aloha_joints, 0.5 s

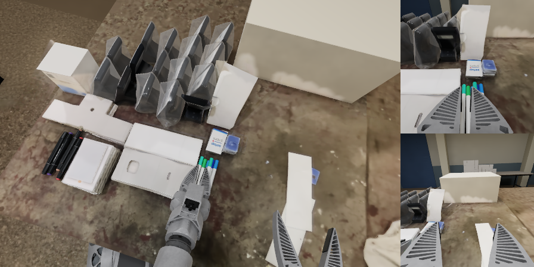R joints -145 -6 38 -160 47 -20 -15, 329 -458 224, 87 -32 -37, -36 -93 -5, 119. L joints 63 -13 52 -98 -28 52 50, 492 -244 68, 74 -28 -61, -37 -93 -1, 20. Camera 386 -205 710, 34 -7 -94, -8 -100 5
[1.107, -0.218, 0.914, -1.714, -0.482, 0.905, 0.881, 0.16, -2.529, -0.107, 0.670, -2.797, 0.814, -0.347, -0.267, 0.99]

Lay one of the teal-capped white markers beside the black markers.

[1.125, -0.260, 0.925, -1.647, -0.441, 0.858, 0.863, 0.18, -2.529, -0.107, 0.670, -2.797, 0.814, -0.347, -0.267, 0.99]
